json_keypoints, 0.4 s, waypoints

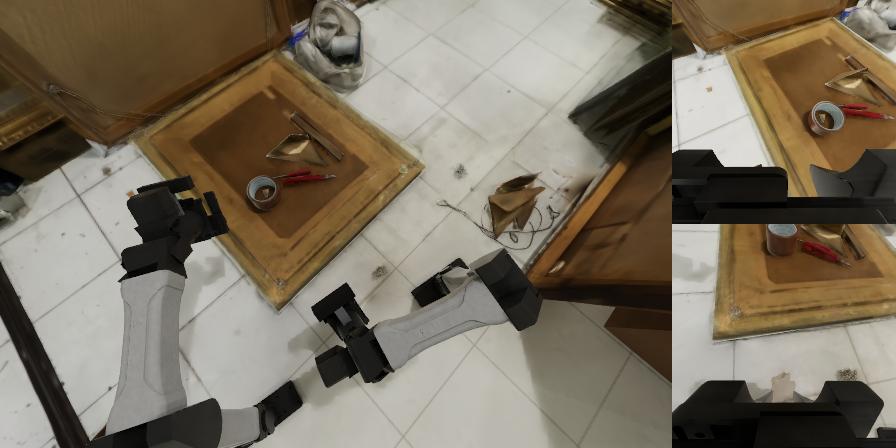R 104 -5 84, 64 -4 -77, 2 -100 6, 28. L 467 169 185, 65 -20 -73, -29 -96 0, 73. Camera 120 14 780, 28 -19 -94, -55 -84 1
{"right": {"points": [27.8, -0.3, 176.8, 103.9, 19.3, 83.0, 104.7, -28.8, 86.0]}, "left": {"points": [389.6, 193.5, 273.4, 453.9, 124.9, 185.5, 481.0, 214.1, 185.1]}}

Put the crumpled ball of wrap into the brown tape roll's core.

{"right": {"points": [26.6, -4.0, 194.7, 103.4, 4.6, 102.3, 103.7, -15.3, 102.9]}, "left": {"points": [389.8, 193.4, 273.6, 454.0, 124.4, 185.7, 481.4, 214.3, 185.4]}}
